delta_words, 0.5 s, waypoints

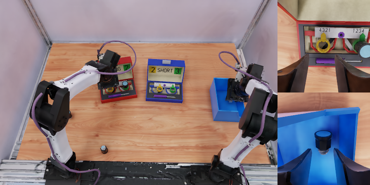R 437 906 524, 4 88 47, 99 3 -13, 40. L -161 861 578, -10 86 51, 98 1 18, 45. Camera 942, -2 85 53, 100 2 0

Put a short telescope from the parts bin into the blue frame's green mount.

R right 5 down 7 away 15 tipaway 1 ccw 1 tipright 1 close 1 L up 1 tipaway 0 open 1
